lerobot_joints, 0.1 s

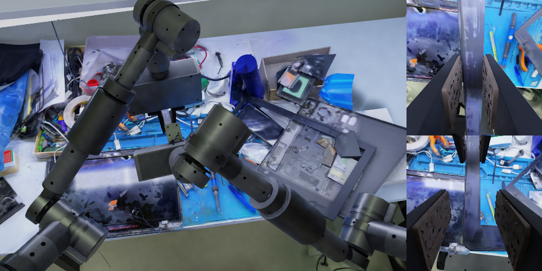R joints 153 -126 -104 -86 -14 111 41, 409 67 229, 57 6 -82, 10 -99 0, 35. L joints 17 118 -87 -64 -22 125 -59, 488 76 201, -9 -1 -100, 10 -99 1, 16. Camera 39 61 912, 50 -7 -86, -14 -99 0
{"right_j1.pos": 152.9, "right_j2.pos": -126.3, "right_j3.pos": -103.7, "right_j4.pos": -85.7, "right_j5.pos": -13.8, "right_j6.pos": 110.6, "right_j7.pos": 41.4, "right_grip.pos": 45, "left_j1.pos": 16.6, "left_j2.pos": 118.0, "left_j3.pos": -86.8, "left_j4.pos": -63.7, "left_j5.pos": -21.8, "left_j6.pos": 124.5, "left_j7.pos": -58.9, "left_grip.pos": 21}

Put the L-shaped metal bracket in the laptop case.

{"right_j1.pos": 153.1, "right_j2.pos": -125.3, "right_j3.pos": -104.4, "right_j4.pos": -85.0, "right_j5.pos": -12.7, "right_j6.pos": 109.9, "right_j7.pos": 42.0, "right_grip.pos": 41, "left_j1.pos": 17.1, "left_j2.pos": 117.7, "left_j3.pos": -86.7, "left_j4.pos": -64.3, "left_j5.pos": -21.6, "left_j6.pos": 124.7, "left_j7.pos": -58.9, "left_grip.pos": 12}
